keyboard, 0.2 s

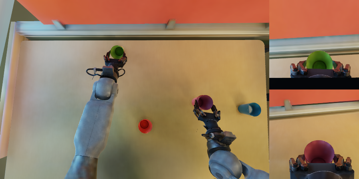R 351 686 13, 11 64 76, 99 0 -14, 75. L -102 694 289, 5 56 83, 100 2 -7, 75. Camera 808, -1 99 11, 100 1 0

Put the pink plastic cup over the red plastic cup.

R> x40 L> r5 s8 k6 j1 x41
